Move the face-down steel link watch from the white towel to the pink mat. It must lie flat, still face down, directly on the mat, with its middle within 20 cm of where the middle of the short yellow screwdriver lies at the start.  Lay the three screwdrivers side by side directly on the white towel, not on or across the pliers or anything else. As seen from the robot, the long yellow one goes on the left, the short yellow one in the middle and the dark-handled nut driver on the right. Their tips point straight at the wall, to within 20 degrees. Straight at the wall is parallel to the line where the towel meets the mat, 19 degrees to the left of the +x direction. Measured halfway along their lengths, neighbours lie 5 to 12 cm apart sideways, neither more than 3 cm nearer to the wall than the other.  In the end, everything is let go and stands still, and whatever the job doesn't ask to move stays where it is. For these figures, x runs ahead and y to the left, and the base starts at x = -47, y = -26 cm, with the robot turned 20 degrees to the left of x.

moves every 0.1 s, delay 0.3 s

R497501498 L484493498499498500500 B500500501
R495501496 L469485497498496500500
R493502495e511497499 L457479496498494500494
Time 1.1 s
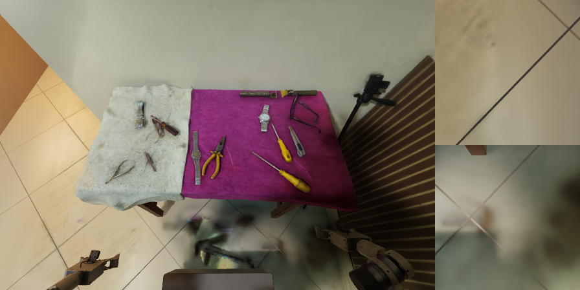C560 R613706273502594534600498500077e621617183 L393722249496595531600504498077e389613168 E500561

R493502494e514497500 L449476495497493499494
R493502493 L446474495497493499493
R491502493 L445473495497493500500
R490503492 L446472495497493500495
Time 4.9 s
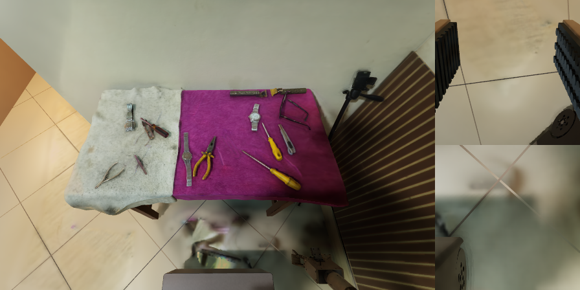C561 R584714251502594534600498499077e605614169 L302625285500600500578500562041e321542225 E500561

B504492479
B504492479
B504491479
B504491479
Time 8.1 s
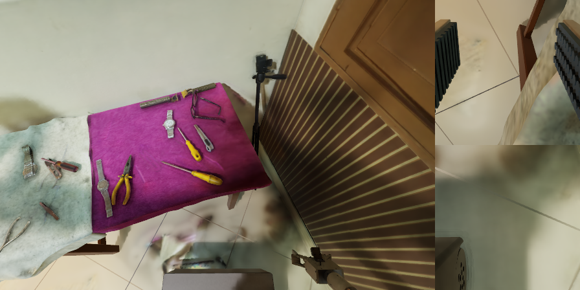C560 R586714249502594534600498499077e607614167 L304625284500600500578500562041e323542224 E500561

B504491479
B504491479
B504492479
B504492478
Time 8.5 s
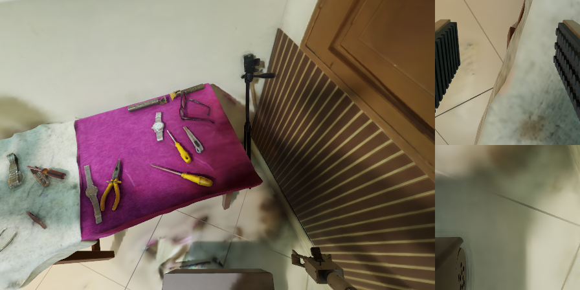C561 R587715246503594534600498499077e608614164 L306625283500600500579500562041e325543222 E500561

B504492478
B503492478
B503492479
B503492479
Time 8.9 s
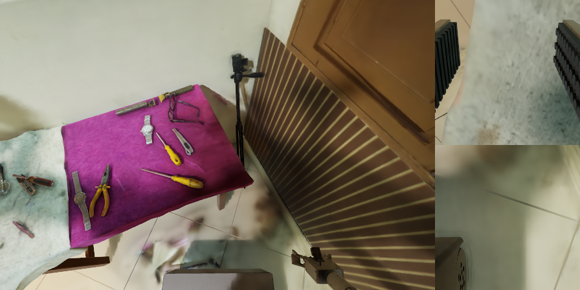C561 R580718247503594534600498497077e599618165 L299629288500600500580500561041e317546227 E500561

B503491479
B503491478
B503491478
B502491478
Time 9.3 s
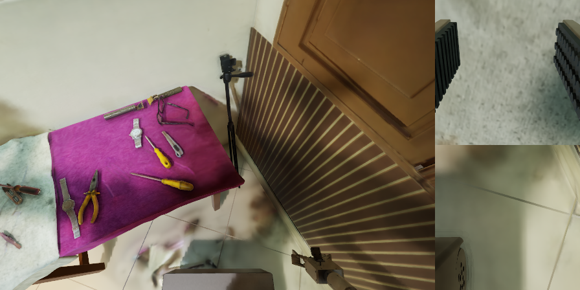C561 R587716251502594534600498499077e608616169 L305627286500600500578500562041e324544226 E500561

B502491478
B502491479
B502491479
B501493484
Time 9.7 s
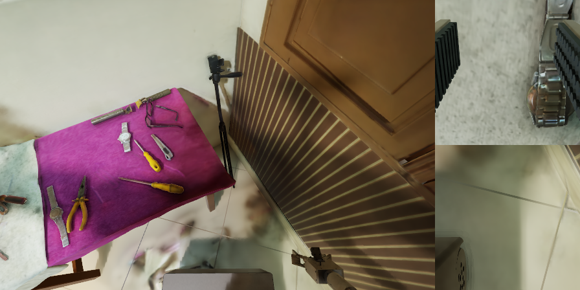C561 R583715245503594534600498498077e604614163 L302625284500600500579500561041e320542223 E500561

B500495490
B500497494
hold
hold
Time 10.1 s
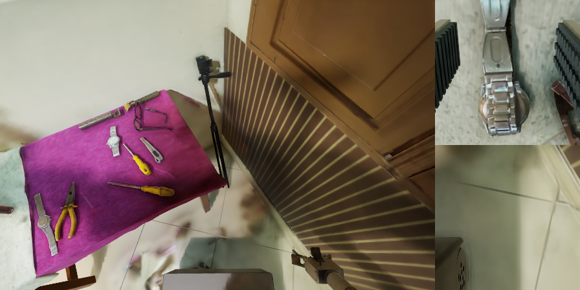C560 R586715252502594534600498500077e608614171 L304626284500600500578500563041e323543223 E500561

hold
hold
E747542
E747542
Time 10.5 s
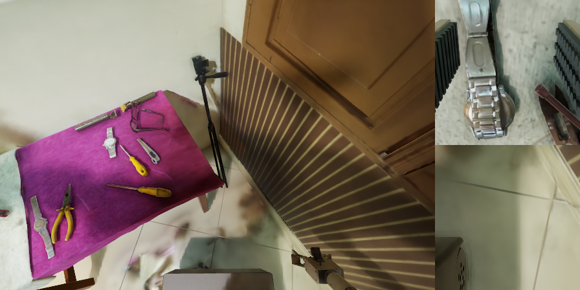C560 R583715251502594534600498500077e605615169 L300626282500600500577500563041e320543222 E506563

E705518
E635501
E564500
E515500
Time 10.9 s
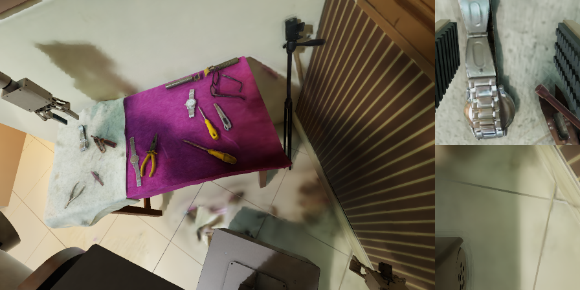C564 R587719223513594531594498467077e581619138 L331630346500600500594500534041e330547283 E529569

hold
hold
L492507497500498500500
L484514494500495500500
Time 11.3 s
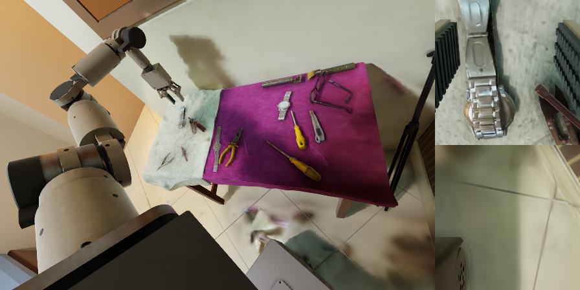C550 R567712190525594523572498430077e526612116 L387623410500600500600500491041e358541352 E549569

L487522494500496499500
L491528496500498499500
L495526498
L498522499
L499515499
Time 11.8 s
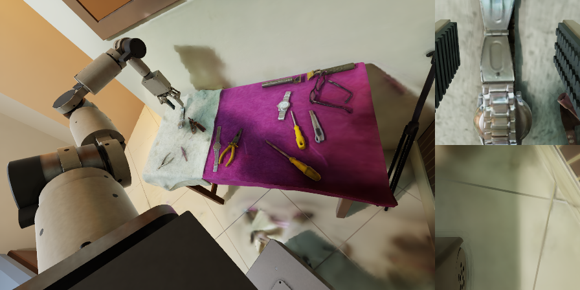C550 R567712190525594523572498430077e526612116 L382632408501600500600499496041e355545350 E549569

L499510499
L500505500500500500460
L500501500500500500460
L500500500500500500471
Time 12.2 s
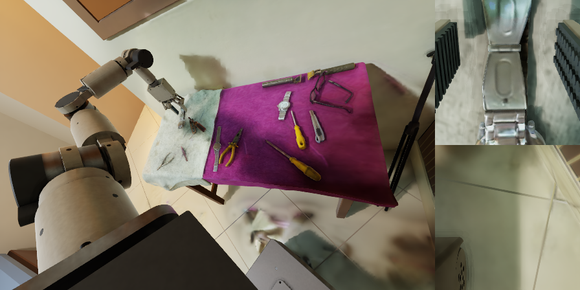C550 R567712190525594523572498430077e526612116 L381639407501600500600499496041e355546350 E549569

L500500500500500500481
L500500500500500500481
L500500500500500500481
L500491500
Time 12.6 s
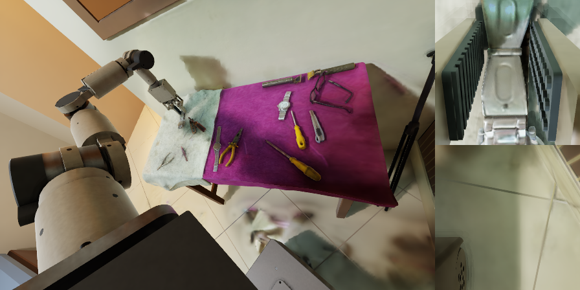C550 R567712190525594523572498430077e526612116 L381639407501600500600499496020e355546350 E549569

L500482500
L501475501
L501470501
L501482501
L501496501
hold
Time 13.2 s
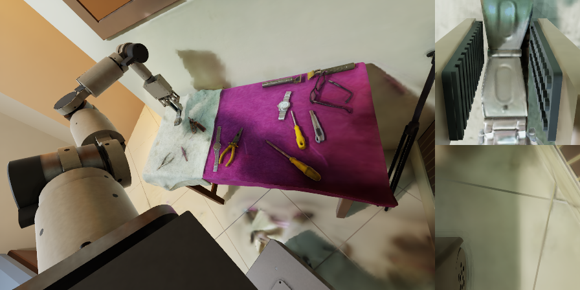C550 R567712190525594523572498430077e526612116 L381629407500600500600500496020e355546350 E549569

hold
L510498496
L520496493
L529496490
L535496487
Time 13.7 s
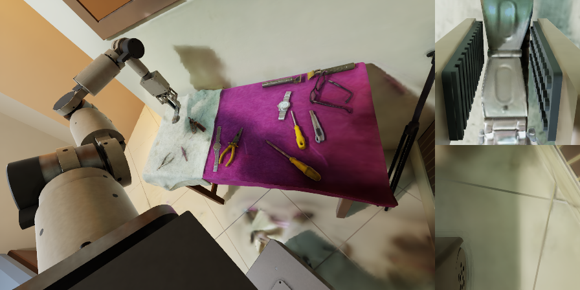C550 R567712190525594523572498430077e526612116 L383628407500600500600500497020e355545350 E549569

L543496484500501501490
L550497482
L554498480499502501490
L556499479
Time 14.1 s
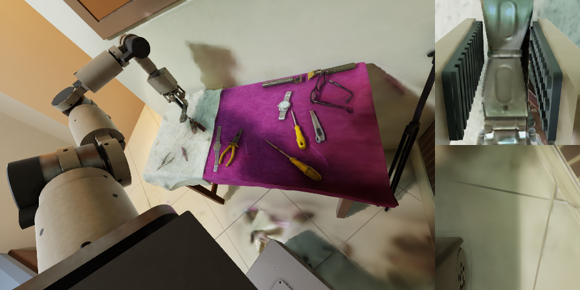C550 R567712190525594523572498430077e526612116 L399626401500600500600500497020e359540352 E549569

L556500479500502500490
L556500479
L556500479500502501490
L557501478
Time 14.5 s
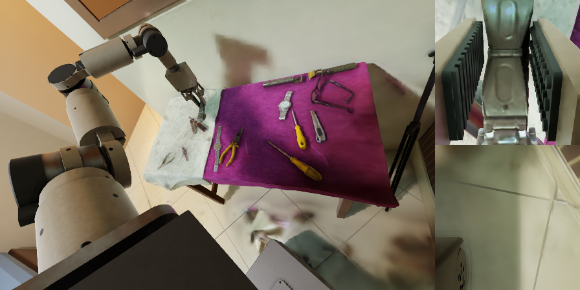C550 R567712190525594523572498430077e526612116 L423625393500600500600500495020e373530357 E549569

L557501478
L557501479
L555502480500502500490
L553503480
